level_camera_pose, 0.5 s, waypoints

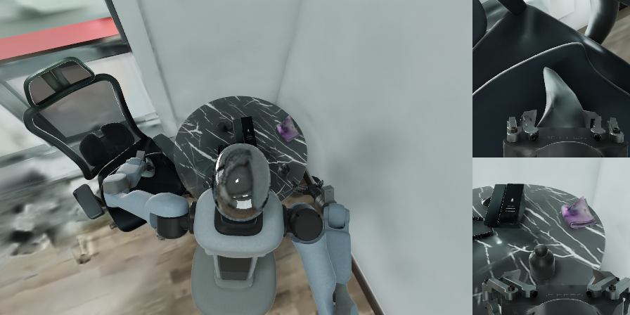R 346 1128 481, -22 58 78, 96 1 26, 103. L -562 1471 699, -11 91 40, 98 15 -9, 66. Camera 1282, 1 88 47, 100 -1 0
R587782370478558578596501526103 L360868425489591540598515491066

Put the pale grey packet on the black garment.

L359869424489591539598516490026
